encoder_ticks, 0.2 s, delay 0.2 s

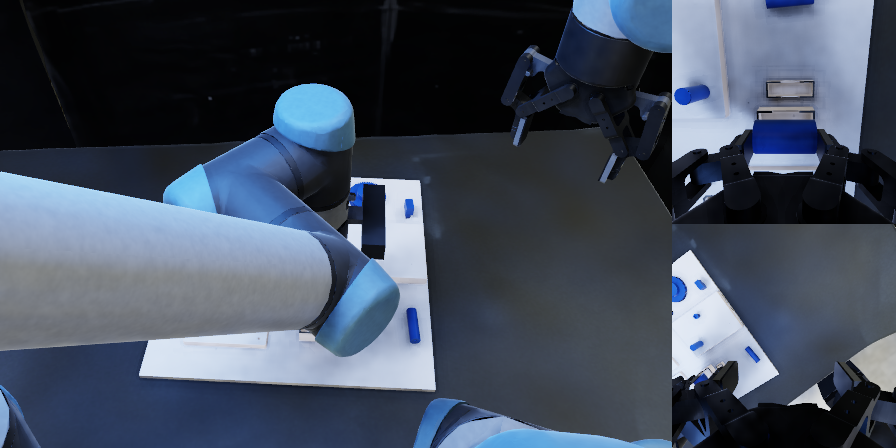R joints -204 -117 117 -90 -91 18, 326 -252 309, 0 -1 -100, -67 -74 1, 85. L joints -234 -87 132 -135 -90 45, 343 3 78, 0 0 -100, -99 16 0, 54. Camera -101 42 717, 65 -9 -75, -12 -99 2
-274,713,3378,1027,1018,2256,85,-618,1059,3548,511,1025,2559,54

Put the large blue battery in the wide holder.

-274,713,3378,1027,1018,2256,85,-616,1092,3565,463,1024,2561,14
